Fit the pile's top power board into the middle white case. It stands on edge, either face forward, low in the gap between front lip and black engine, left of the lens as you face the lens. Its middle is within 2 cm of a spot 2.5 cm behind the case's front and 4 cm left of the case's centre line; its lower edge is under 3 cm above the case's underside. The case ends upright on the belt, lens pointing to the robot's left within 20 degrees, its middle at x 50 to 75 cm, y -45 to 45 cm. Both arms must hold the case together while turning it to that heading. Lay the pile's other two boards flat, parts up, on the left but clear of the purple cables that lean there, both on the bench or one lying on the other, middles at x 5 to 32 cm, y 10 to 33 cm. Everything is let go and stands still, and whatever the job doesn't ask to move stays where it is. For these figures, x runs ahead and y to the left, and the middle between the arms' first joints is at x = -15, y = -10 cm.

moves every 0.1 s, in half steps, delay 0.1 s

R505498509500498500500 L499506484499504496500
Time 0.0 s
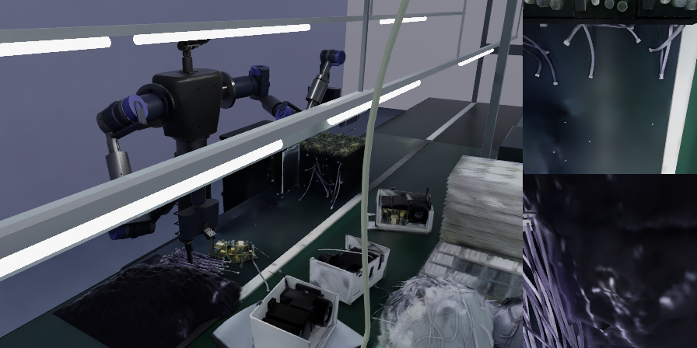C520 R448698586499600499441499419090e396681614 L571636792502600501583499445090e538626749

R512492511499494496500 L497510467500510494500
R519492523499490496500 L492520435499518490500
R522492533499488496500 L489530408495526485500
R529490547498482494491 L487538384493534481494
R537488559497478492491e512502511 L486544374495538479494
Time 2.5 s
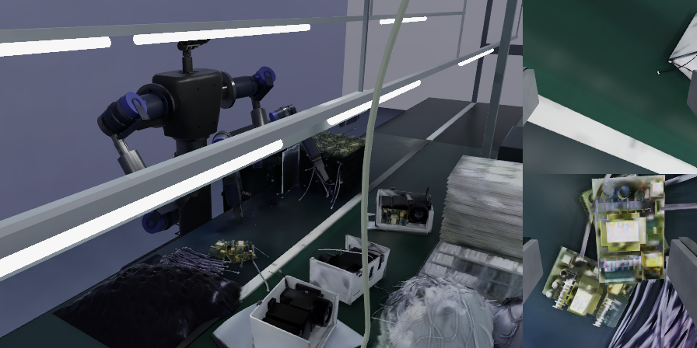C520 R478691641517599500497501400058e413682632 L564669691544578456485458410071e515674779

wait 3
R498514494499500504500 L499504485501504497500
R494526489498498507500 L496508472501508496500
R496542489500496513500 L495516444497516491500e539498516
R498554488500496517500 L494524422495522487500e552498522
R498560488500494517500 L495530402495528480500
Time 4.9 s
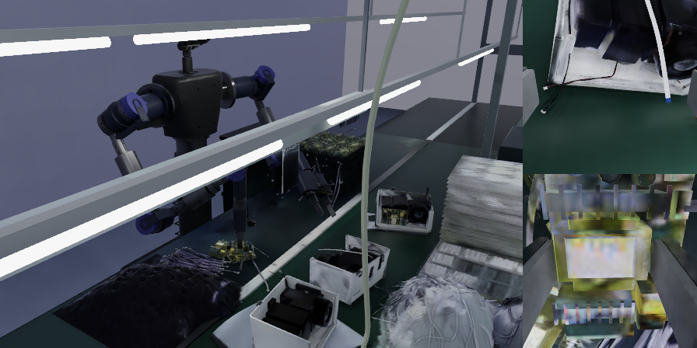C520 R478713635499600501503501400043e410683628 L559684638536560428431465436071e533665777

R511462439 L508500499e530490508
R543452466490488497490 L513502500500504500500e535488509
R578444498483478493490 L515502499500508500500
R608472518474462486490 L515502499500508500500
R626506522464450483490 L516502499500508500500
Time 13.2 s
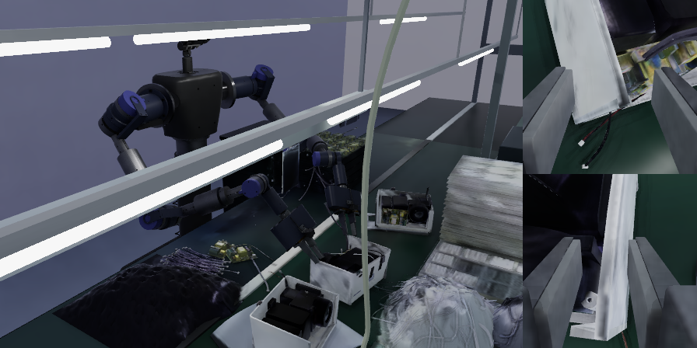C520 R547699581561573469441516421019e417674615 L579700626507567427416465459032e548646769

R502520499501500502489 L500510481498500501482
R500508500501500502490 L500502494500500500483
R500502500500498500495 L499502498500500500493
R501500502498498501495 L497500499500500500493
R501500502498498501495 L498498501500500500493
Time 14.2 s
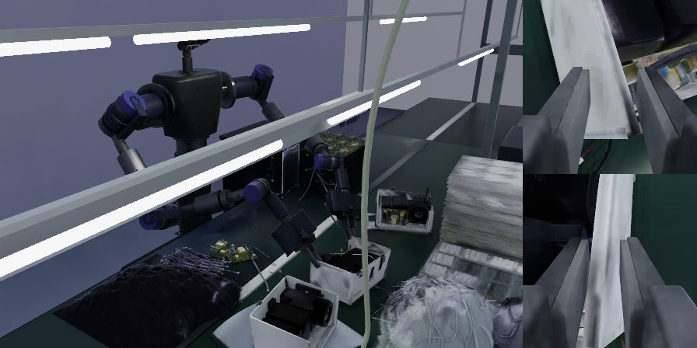C520 R546702580560573469440516422014e416675616 L580702624507568427416464459021e545644766

R486492507 L491496516504496494500
R468498518500502500500 L474500524507494491500
R459500529 L464502531509494490500
R453502535 L459500535507494491500
R454500537 L459500535507494491500
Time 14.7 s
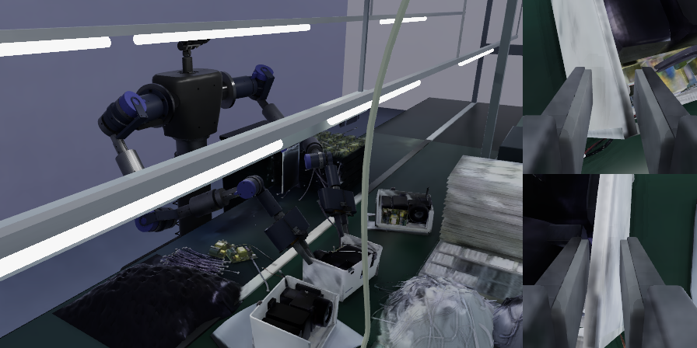C520 R539702586559574468439516422014e412678617 L573701630513571431417470453019e546649770

R454502537499502498500 L459502535507494491500
R454500537 L459502535507492491505
R454500537 L457500536507492491500
R456500545498506501500 L469500538507498491505
R460500554498512501500 L480500541507502491500
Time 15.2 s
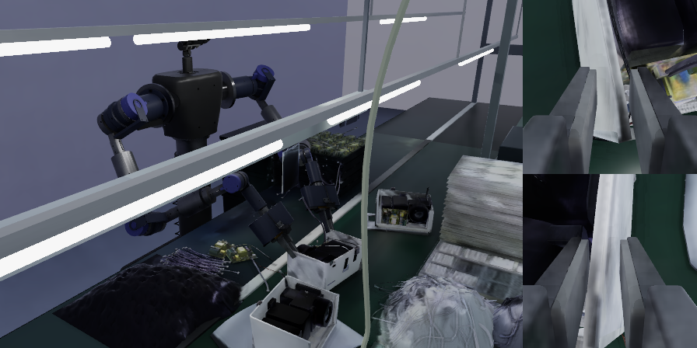C520 R525701597559573466437515424014e403684623 L560701640523575438418481446014e545655776

R487498555499518498500 L514494529505510490500
R511498551497524499500 L544490516503516490505
R525496553499524498500 L560496515505514490500
R529494551499524498500 L566498513505514490500
R530496551500524500500 L565498509505514490505
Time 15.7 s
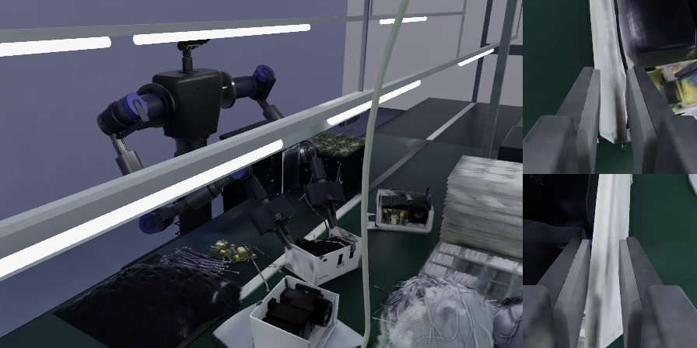C520 R527701611550573453422515440013e410684638 L570701646522576439410492457011e551654780

R530496551503524501500 L563496505503514490500e517490507
R532494548503524501500 L559496505502514489500e515492505
R532494550503524501500 L557496506502514489505
R530494549504524501500 L556496502500518494500
R529494547506524500500 L553494501497520499505
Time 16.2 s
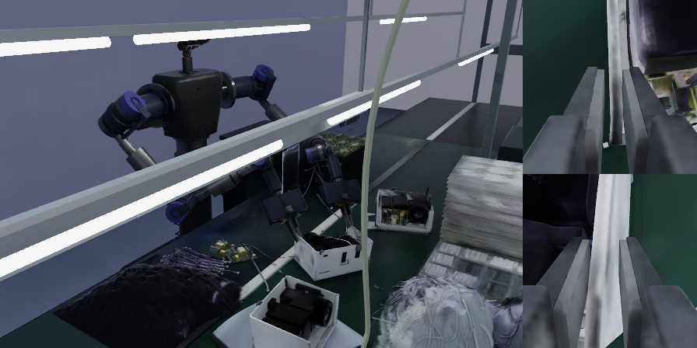C520 R533701622538574445410515458013e425678652 L584700647520576438405500470008e556650782

R529494547506524500500 L549494500497522499500
R528494550508524499500 L545496501497522497500
R527494548510524499500e559448518 L537496496497524497500
R527496548511524500500e561444511 L529496492497524497500
R526494544511524500500 L532496493499522496500
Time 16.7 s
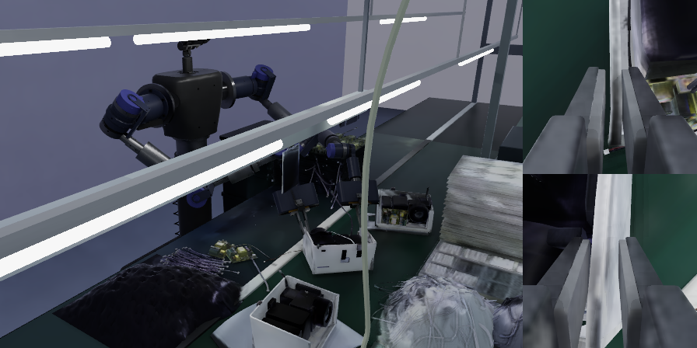C520 R541701636523579444403517484012e441665663 L596700646506573432400502494007e561643781

R525494546512524498500 L532496493498520494500
R527494548513524495500 L527496493496520495500e492480471
R527494548515524495505 L523498494496520495500
R527496546515522495500e540442505 L521502493495514491500
R526496544517522494500e538444499 L521504493493508486500
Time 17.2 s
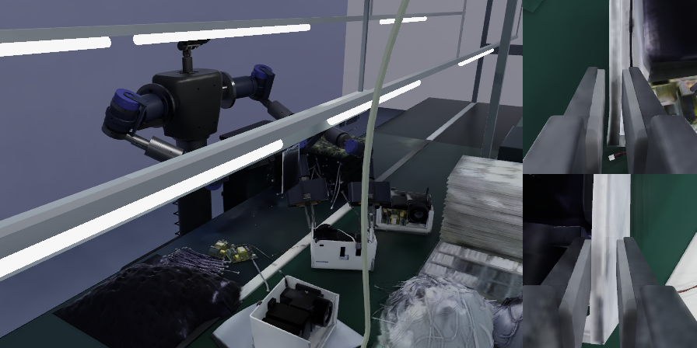C520 R547701647514585449402520507011e453651669 L603700645497572430401507511008e560638775

R525494540518524492500 L519504493492506484500
R526496544519524489500 L519500493491506486500
R526498544519524487500 L516498492491506486505
R525498542519526487505 L514498491489506487500
R521498537519522487500 L509500490490504491505
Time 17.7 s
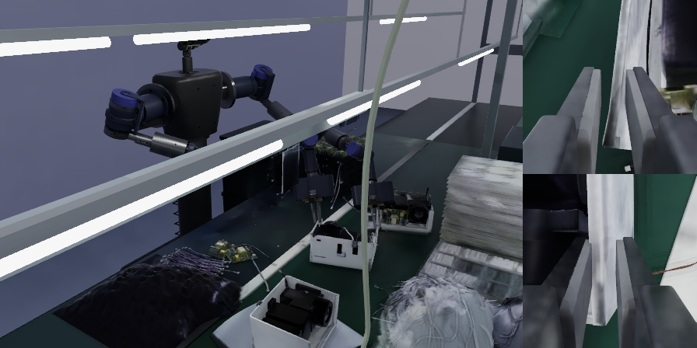C520 R553701658511591461408524531010e459640670 L607699642502566424405524518012e560640776

R521496531516522484500 L505500490491502493500
R510502518507514491514 L502500495495500498522
R500500500500500500512 L500500500500500500521
R500500500500500500500 L500500500500500500507
R501502504501506497500
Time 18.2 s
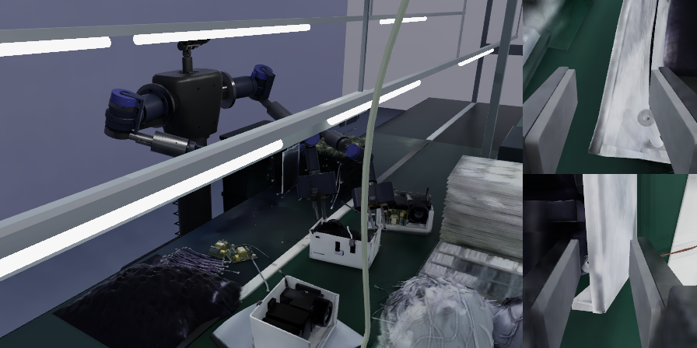C520 R556700663515593468413528541023e460637671 L608699641503562422407530520034e559641777

hold
hold
R498498494502506499495 L501498502501498502495
R495498491504508499495 L503498503499496503495
R498502494502504499504 L503500501498498501504
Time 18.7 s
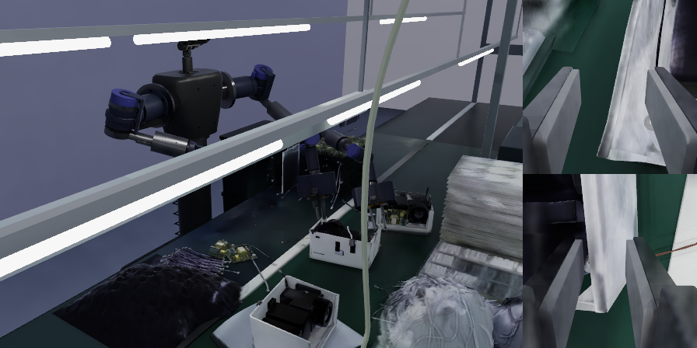C520 R557700664515594468415528543019e460637671 L609698641504561421406530519030e560641777

R499504498 L501506502
L498502501
hold
hold
hold
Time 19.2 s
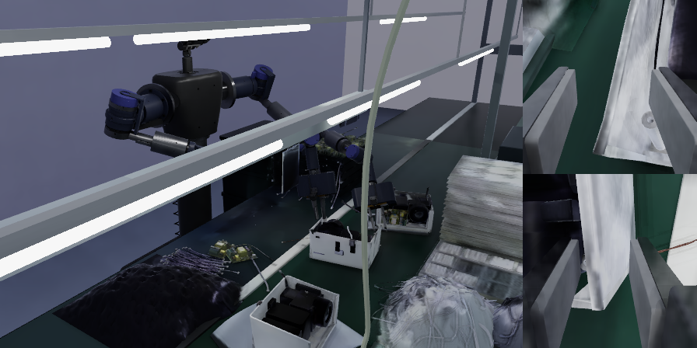C520 R556700664515594469415528544023e460638671 L609699641504561421406530518034e560642778

hold
R499490503494496494500 L501490515
R500478506489492487500 L501482527502500499500
R485474501485480486500 L506472534501494515510
R477468493481468488500 L507460533498488530510
R444490490491452512500e458572459 L515458524497482539518
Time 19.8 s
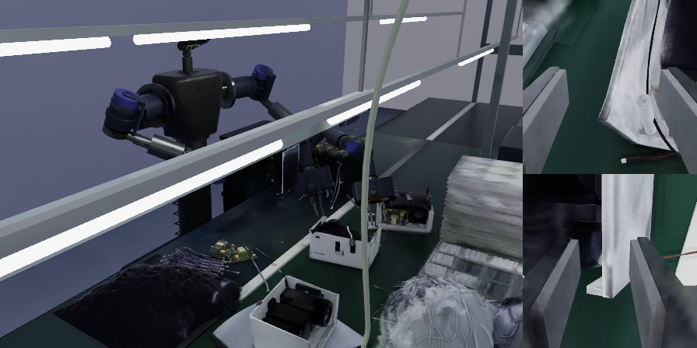C520 R555694664527589463413540530023e454648671 L609694646502562421404522515043e563644784

R420506488497438535500e477548434 L518458515495478546516
R416506483499436540500 L514462510495478546517
R416502485499434540500 L512468509496480544514
R414504483499432534500 L509476507496486531508
R411504482500432530500 L506484504498490520505e499502496
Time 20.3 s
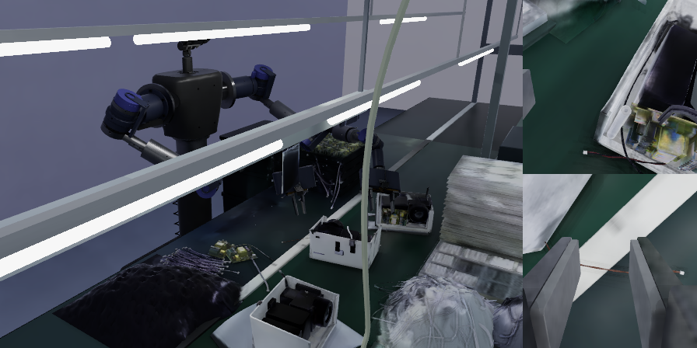C520 R534694661518595475405510470023e446661659 L612684650492557418402482496076e567640785

R411506482500428517505 L503492501500496511500e495504493
R414506483502424506505
R411510482503424503506e431552416
R411510482505424502505
R411508480503424503506
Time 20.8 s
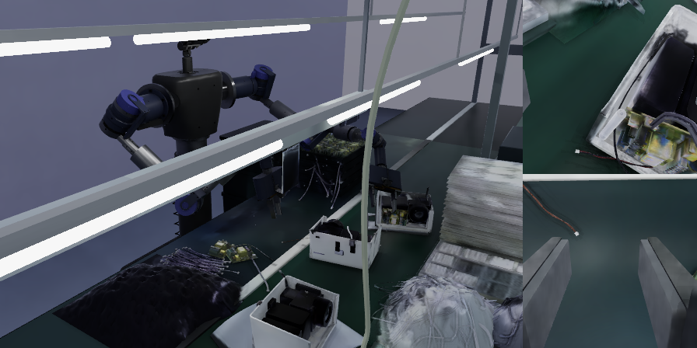C520 R511695658521597490450502413032e432672640 L614683651491556418404474493079e567640785

R411508480503424501505
R411508482504422501506
R411508482503424503505
R411506482503424503506
R409506483505422502505
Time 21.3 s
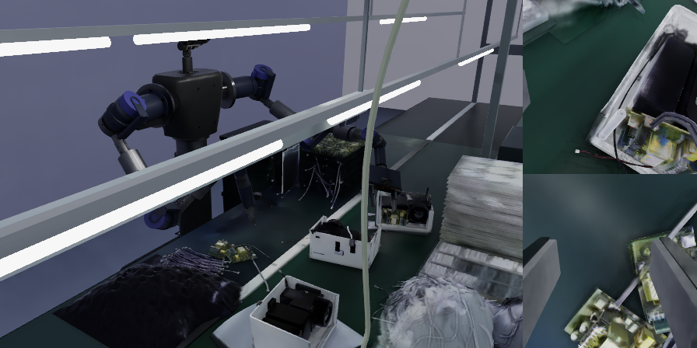C520 R487697654519598510525505403044e414678619 L614683651491556418404474493079e567640785

R411506482503424501506
R413506482503426501505
R425506486503436503500e455494461
R435508489501446504500e465496474
R455506492501464502505
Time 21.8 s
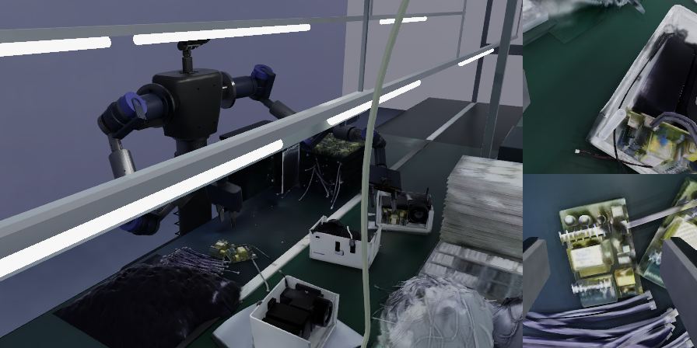C520 R464698650506597522581508443052e400677605 L614683651491556418404474493079e567640785

R472502493501480502505
R487500498500490500500
hold
hold
hold
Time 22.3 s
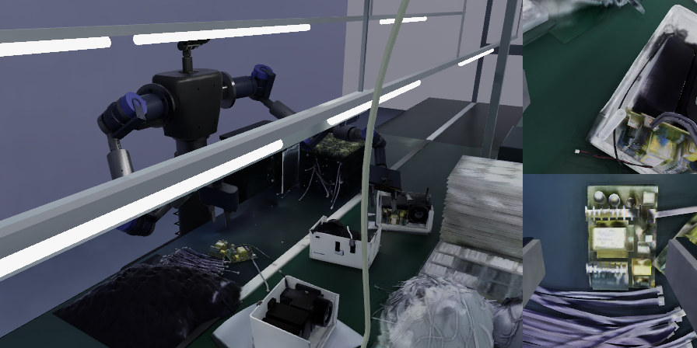C520 R459698650502597523589509455056e395676602 L614683651491556418404474493079e567640785

hold
R501514497503500497500
R502530495504500492500
R495556493504500488500
R492578494505498485500
R491578499504500492500
R493570505503500497500
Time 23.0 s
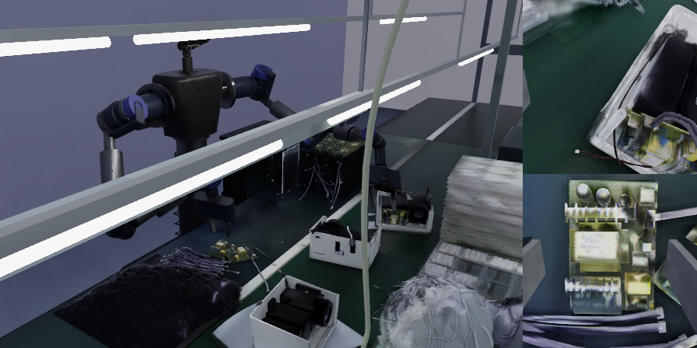C520 R458714649511595528590502456056e379678601 L614683651491556418404474493079e567640785

R498552511
R501538515
R503520509500500500460
R501506504500500500460e496506512
R501502502500500500460e497506510
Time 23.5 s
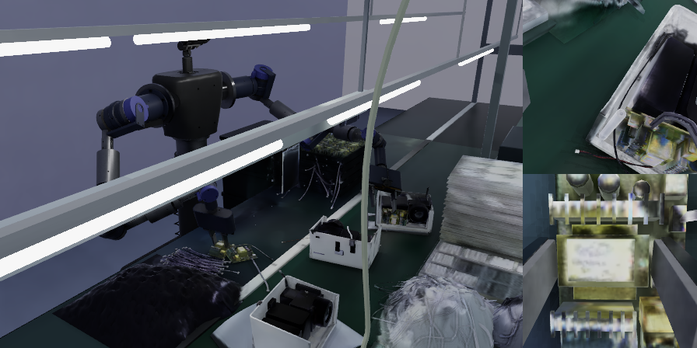C520 R459722650512595528590502456043e373680602 L614683651491556418404474493079e567640785

R500500500502500499460
R500500500500500500460
hold
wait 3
R493488511
R486476522
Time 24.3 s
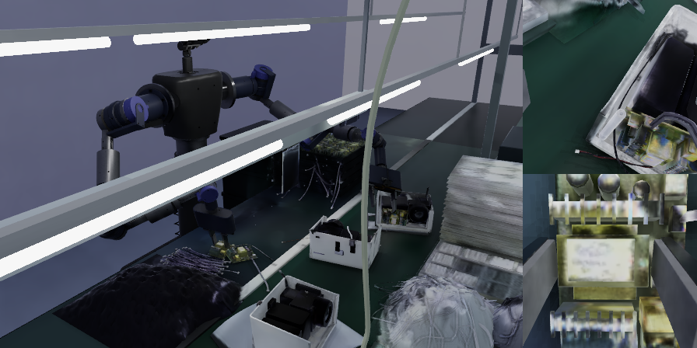C520 R458722651512595528590502456043e374680604 L614683651491556418404474493079e567640785

R509444537501502497490
R533414546
R559438573499516498490
R576474596498532501490
R581488610500534500490
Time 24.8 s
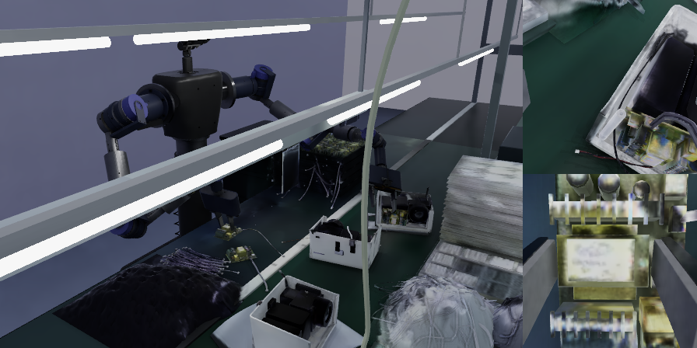C520 R466709664515595526584501446043e390683613 L614683651491556418404474493079e567640785

R584494608501536497490
R584498608501534497490e569508614
R584498606499532498490e567500614
R587498603499528498490
R592498599502522499490
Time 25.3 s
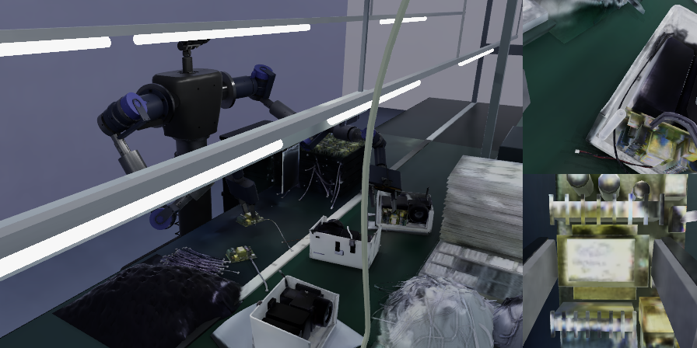C520 R489708692523595519561501421043e411685641 L614683651491556418404474493079e567640785

R594498594500518500490
R595500592500514500490
R601500588499508498490
R605500582499504498490
R606498580
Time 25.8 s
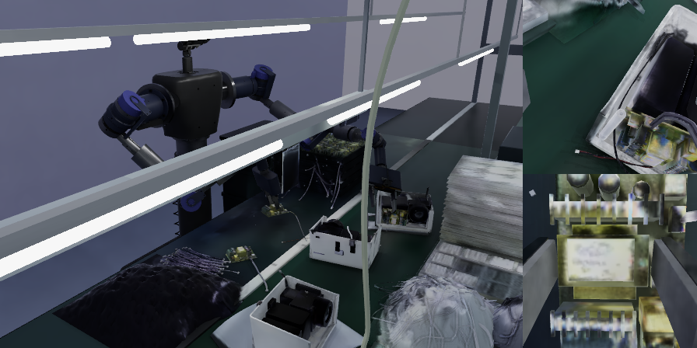C520 R518710718526595515549500413043e432672664 L614683651491556418404474493079e567640785

R607498577e583420543
R602506573e578416541
R593510567
R563528552
R538542537
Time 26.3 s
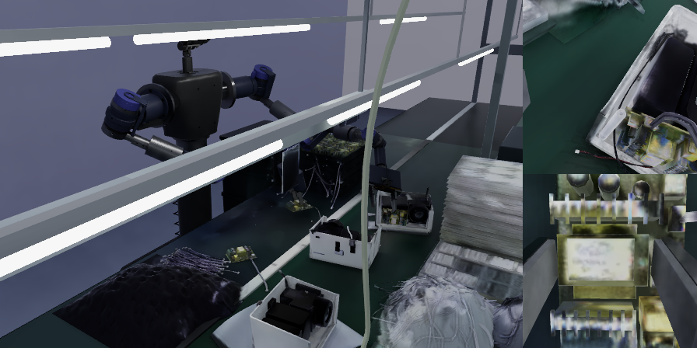C520 R541713735526595515549500413043e449655675 L614683651491556418404474493079e567640785

R524544519
R517534507
R508518506499500498518
R504506499498500501518
R501502497500500500511
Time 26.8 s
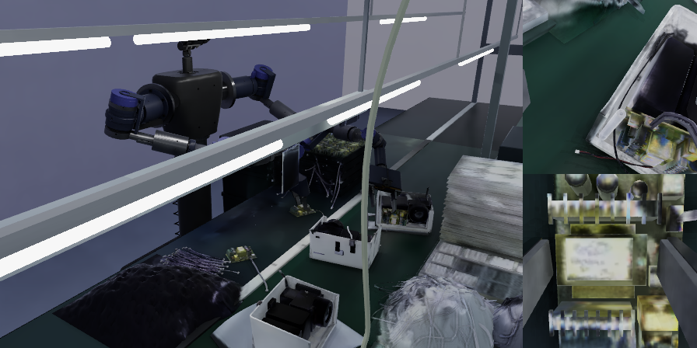C520 R545722741526595516549501413061e458644671 L614683651491556418404474493079e567640785

hold
Re496506506
Re496506508
hold
hold
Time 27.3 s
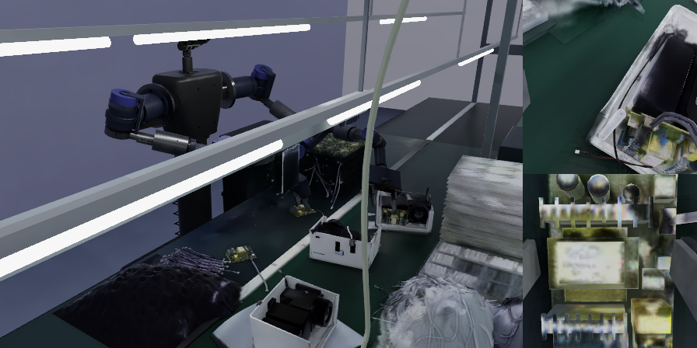C520 R546722740527595516549501413061e458644671 L614683651491556418404474493079e567640785

hold
hold
hold
hold
hold
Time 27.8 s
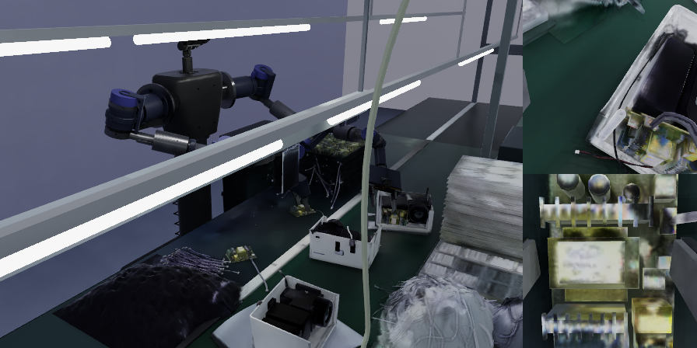C520 R546722740527595516549501413061e458644670 L614683651491556418404474493079e567640785

R494484496
R488468491499500503500
R472448469
R459430451e488536434
R446454419500502500500e465564423
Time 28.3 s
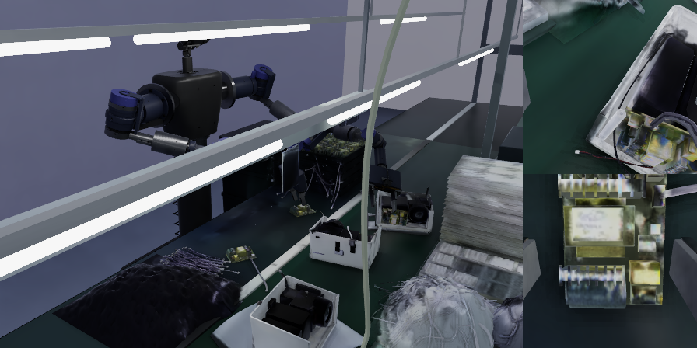C520 R541713736526595515549501413061e458646663 L614683651491556418404474493079e567640785

R435482398
R431490388501504502500
R433490386e443560414
R433488388498504501500e434560428
R430490389
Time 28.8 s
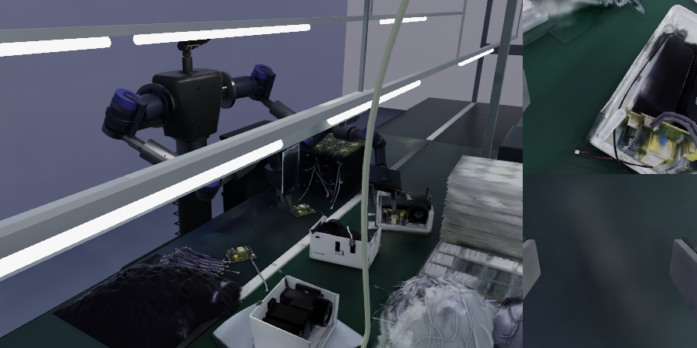C520 R523706709525596515548501412061e446661639 L614683651491556418404474493079e567640785

R431490388
R431490388501504502500
R431490388e428530432
R431490388498504501500e424528435
R430490389
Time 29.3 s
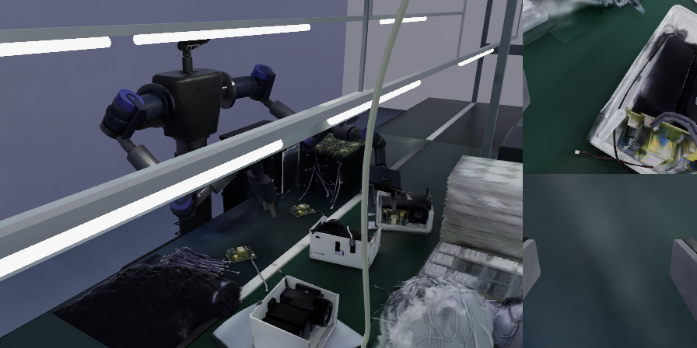C520 R505703680525596514545501411061e429669618 L614683651491556418404474493079e567640785

R431488388
R431488388500504500500
R432488390
R437490397499504503500e418500448
R439490403e422498457
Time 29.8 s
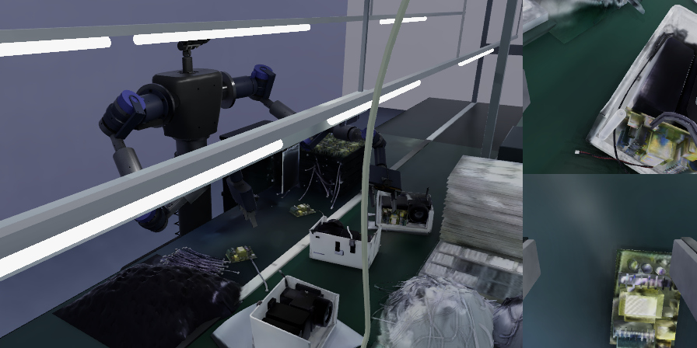C520 R486699650525596513543501410061e408670598 L614683651491556418404474493079e567640785

R455494433
R473496454
R488498479
R496500495
hold
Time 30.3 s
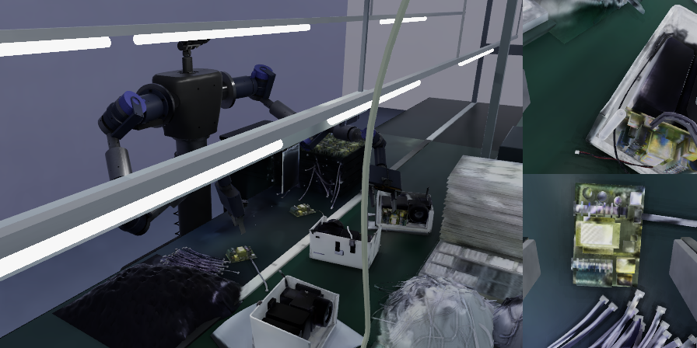C520 R478698637524596513542501409061e396669591 L614683651491556418404474493079e567640785

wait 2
R498520501500502500500
R497538503498504501500
R498564511501504502500
R500584517502506499500
R498576513
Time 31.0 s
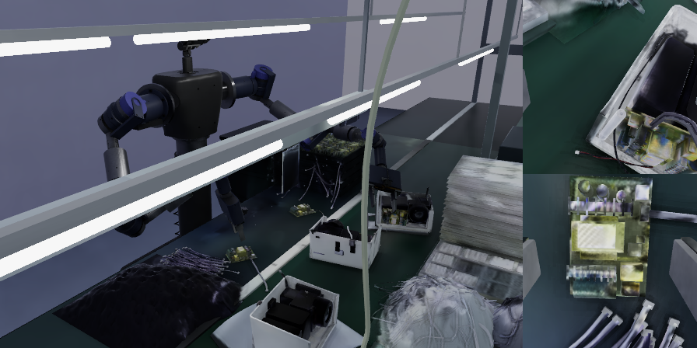C520 R478708638525596512539501408061e391672593 L614683651491556418404474493079e567640785

R501564510
R506550506e488520525
R508538504e493518523
R506520504501502502460
R501506502500502500460
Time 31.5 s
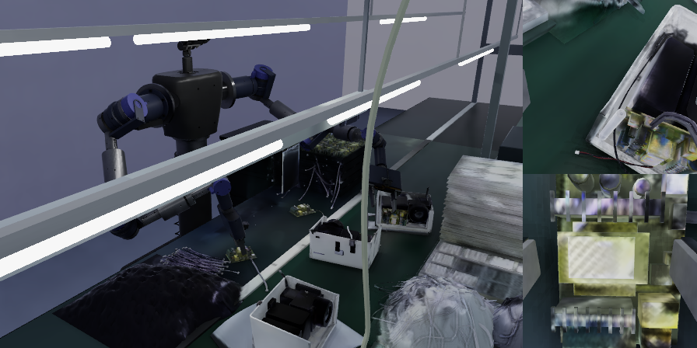C520 R479722640524596511538501407043e385676598 L614683651491556418404474493079e567640785

R500500500500500500460
R504498499499500498460
R500498500500500500460
hold
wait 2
R506478506
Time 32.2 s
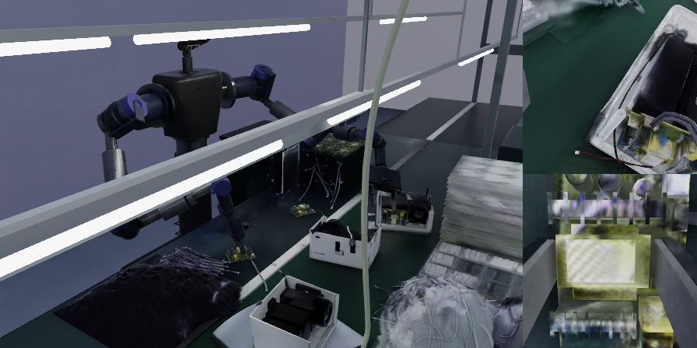C520 R479722640524596511538501407043e387676598 L614683651491556418404474493079e567640785

R512458511499500498490
R521440535
R523428560500496500490
R528452592500488500490
R529480615499484498490
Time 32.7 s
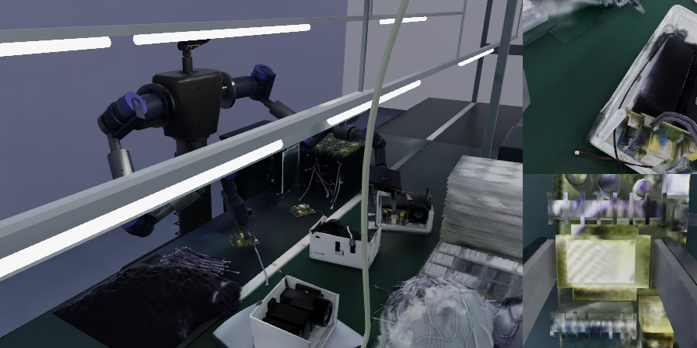C520 R483709650524596511540501408043e399676603 L614683651491556418404474493079e567640785

R527492626499484498490e571516583
R527498626500484500490e565514590
R528500628500484500490
R530498629499484498490
R535498630499486498490
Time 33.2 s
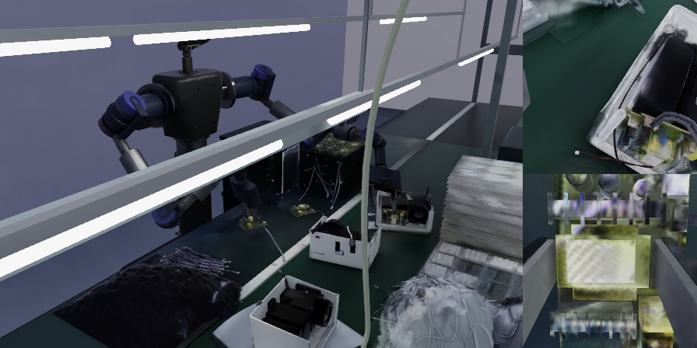C520 R491708687522596514554500416043e419678626 L614683651491556418404474493079e567640785

R538500627500488500490
R541500623500490500490
R545500622500492500490e547482598
R552500619502494499490e545474599
R556502618502496499490
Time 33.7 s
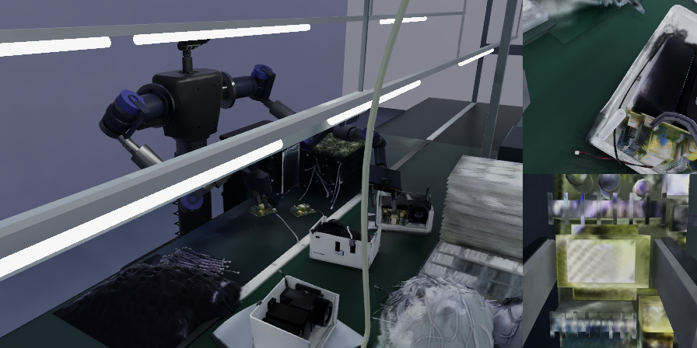C520 R501709716521596516560500420043e432674648 L614683651491556418404474493079e567640785

R559502615
R561502614
R555510604
R552516594
R537530570
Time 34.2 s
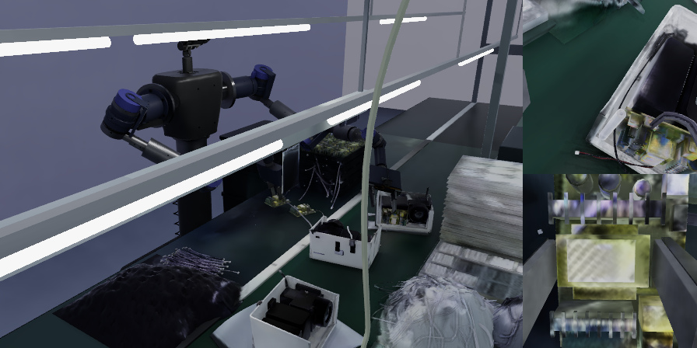C520 R518712745521596517561500421043e444663670 L614683651491556418404474493079e567640785

R525542546
R516542526
R513534508
R504520505500498500518
R506504498497498499518
